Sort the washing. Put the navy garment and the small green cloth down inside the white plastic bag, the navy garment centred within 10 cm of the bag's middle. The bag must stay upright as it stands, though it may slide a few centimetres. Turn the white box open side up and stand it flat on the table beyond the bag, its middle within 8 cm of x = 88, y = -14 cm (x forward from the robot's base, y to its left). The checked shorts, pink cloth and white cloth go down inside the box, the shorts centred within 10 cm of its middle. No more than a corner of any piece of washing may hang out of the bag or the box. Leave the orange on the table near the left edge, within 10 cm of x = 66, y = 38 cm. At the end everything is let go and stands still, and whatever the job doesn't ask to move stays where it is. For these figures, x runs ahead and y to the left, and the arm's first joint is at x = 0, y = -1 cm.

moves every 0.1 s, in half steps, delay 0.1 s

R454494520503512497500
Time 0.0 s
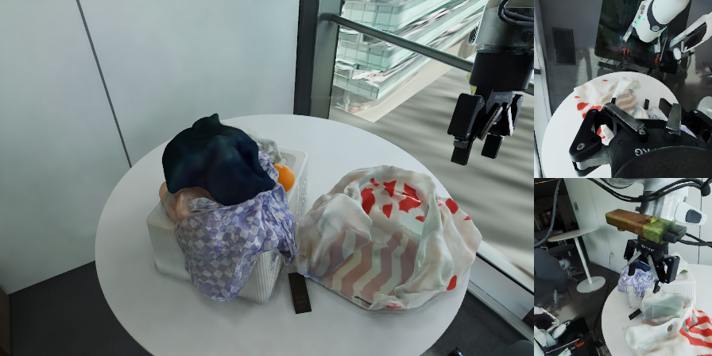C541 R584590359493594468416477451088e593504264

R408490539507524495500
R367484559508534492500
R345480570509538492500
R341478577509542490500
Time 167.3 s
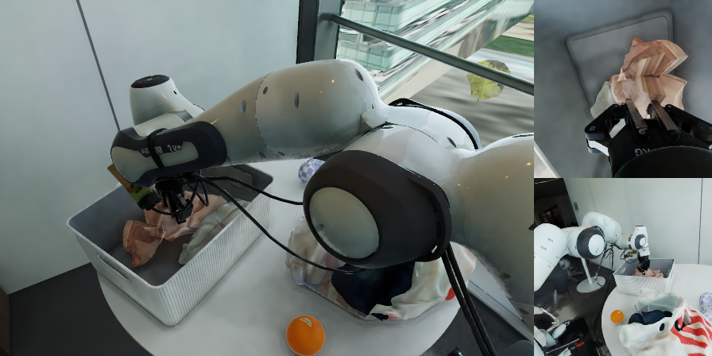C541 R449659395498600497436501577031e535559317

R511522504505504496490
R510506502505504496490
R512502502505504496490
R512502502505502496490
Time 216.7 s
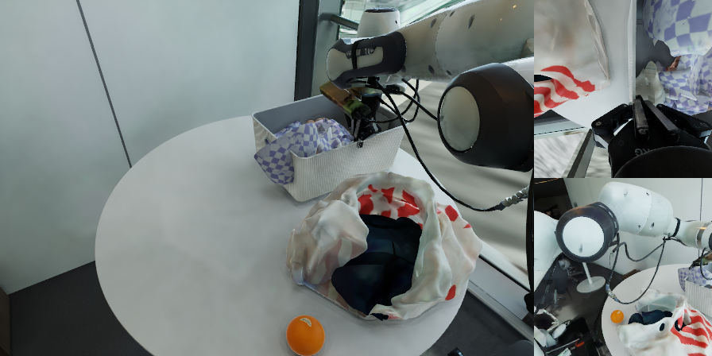C541 R566643450502600501461500592005e577548332

R509508492504500509496
R509498490503500507496
R509492490501502506496
R509492490501502506496
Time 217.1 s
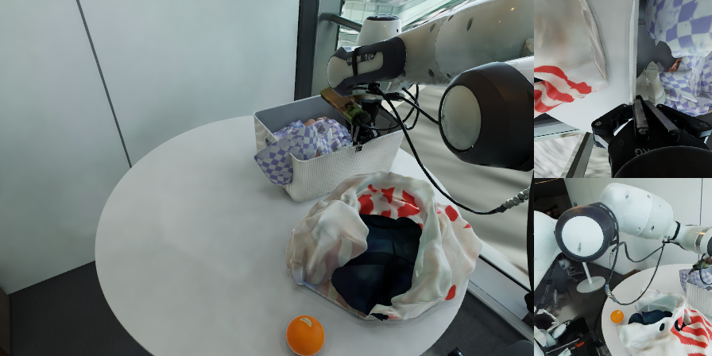C541 R566645450501600504461497592005e577547331

R509492490501502506496
R509492490
R507492491
R504492494
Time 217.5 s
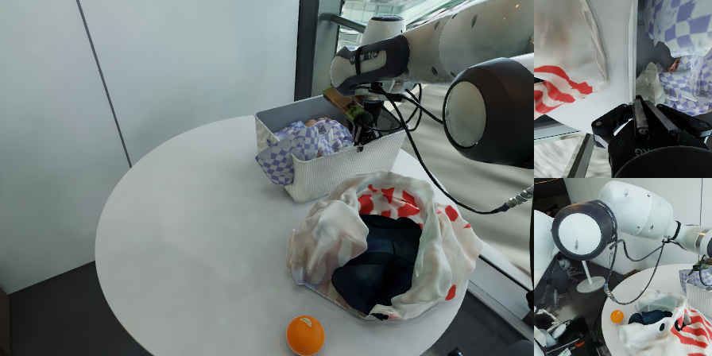C541 R567645449499600504462496592005e577546331

R498492496
R494492501
R493494503
R492496506
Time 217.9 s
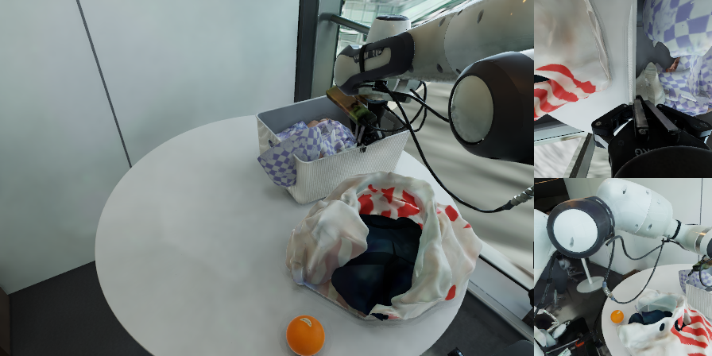C541 R568645448498600503462496592005e578544330

R492494508500498500536
R492492508500498500536
R492492508500498500534
R495500504500498500524
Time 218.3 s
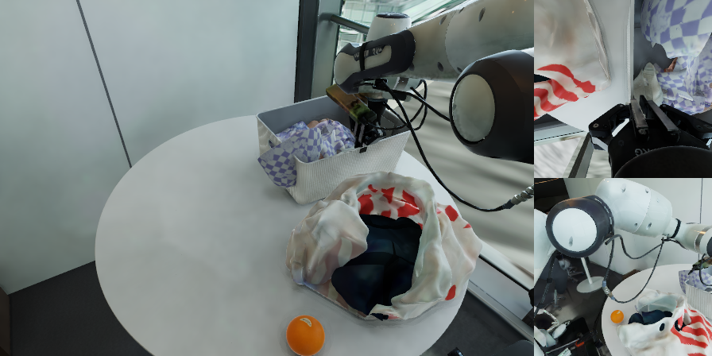C541 R567643448498600504462495592021e578544330

R498510501497498499515
R499518498497500499505
R499518498
R500518500
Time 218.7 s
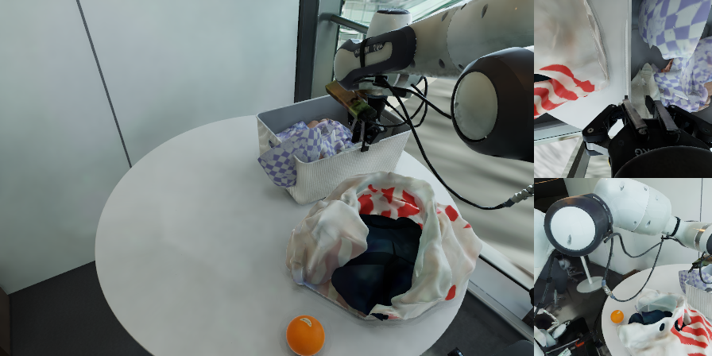C541 R567642449498600505461495592040e578543329

R500514500
R501508502
R500502504
R501496506
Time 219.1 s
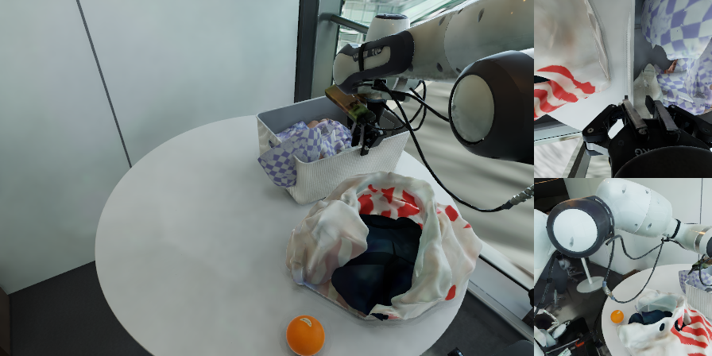C541 R567644448498600504461496592040e578544330

R500496504
R502496504
hold
hold
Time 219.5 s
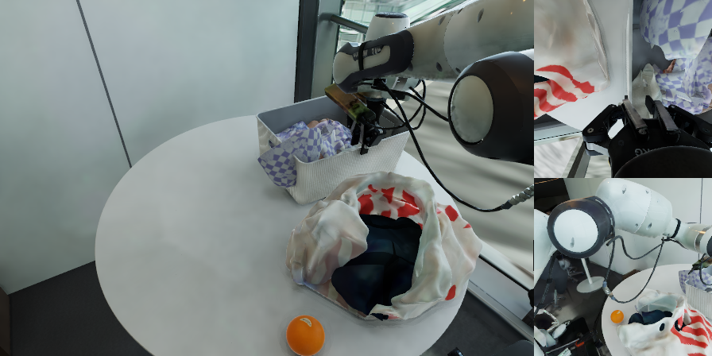C541 R567643449498600504461496592040e578544330

hold
hold
hold
R502446499500500500540
R501392497500500500540
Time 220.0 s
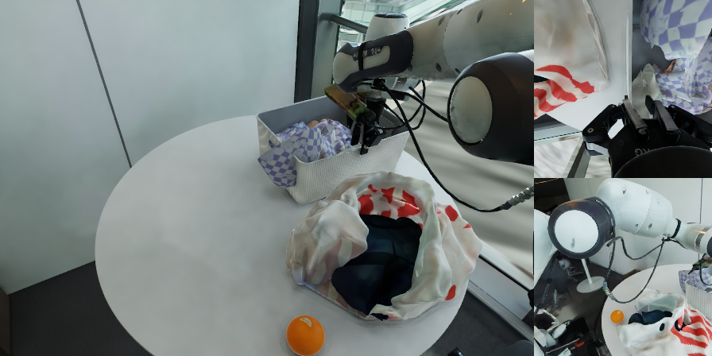C541 R566643449498600504461496592042e578544330

R492350475500500500540
R485326450500498500536
R468354400499494498526
R455394358498488496517
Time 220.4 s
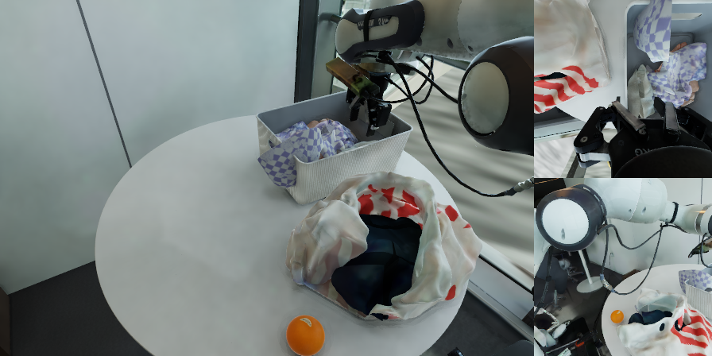C541 R565625448497600504460495592077e578538326

R446446323496484495507
R445480300496482495500
R446498292498482496500
R447504290503484497500
